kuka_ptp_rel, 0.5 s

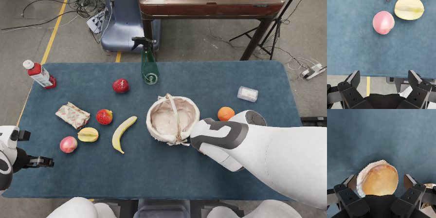R joints 54 -4 -46 -169 40 163 98, 309 -199 46, -2 24 -97, -11 97 24, 85. L joints 45 -50 -5 -174 -5 124 -4, 198 423 203, -1 0 -100, 6 -100 0, 85. Camera 138 -35 852, 39 4 -92, 2 -100 -3

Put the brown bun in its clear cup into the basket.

R: PTP_REL {A1 -1.95, A2 5.07, A3 4.17, A4 2.47, A5 11.52, A6 -1.36, A7 -8.72}
R: GRIP(85.0)
